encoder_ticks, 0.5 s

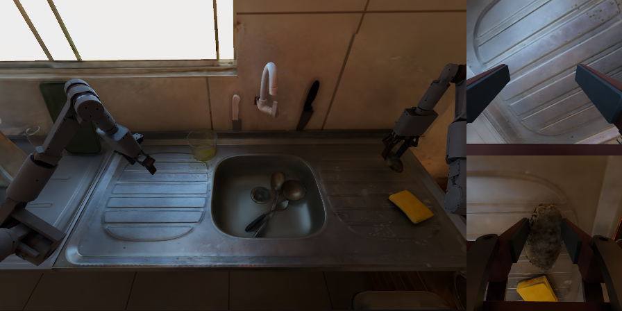R joints 159 -66 -85 -43 2 113 -22, 690 -581 53, 1 -2 -100, -3 -100 2, 41. L joints -127 -73 126 -114 -38 119 -22, 591 298 103, 18 -9 -98, -48 -88 -1, 78. Torso joints 626. Base. Head 0 46. Camera 113 0 648, 70 1 -72, 0 -100 -1
3858,1296,1086,1555,2076,3334,1802,41,598,1213,3484,756,1614,3398,1792,78,626,0,0,2048,2048,2568

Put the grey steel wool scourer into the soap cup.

3777,1150,964,1312,2056,3295,2010,0,598,1213,3484,756,1614,3398,1792,78,626,0,0,2047,2048,2568
